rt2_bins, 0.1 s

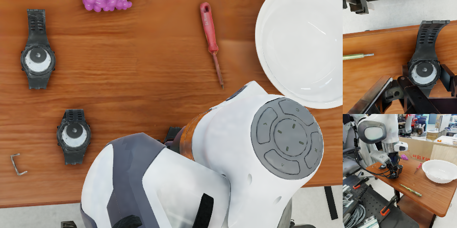R 467 -4 19, 0 0 -100, 8 100 0, 49. Camera 445 198 719, 11 -27 -96, -3 -96 27

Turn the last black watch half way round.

0 128 128 130 128 128 98 230
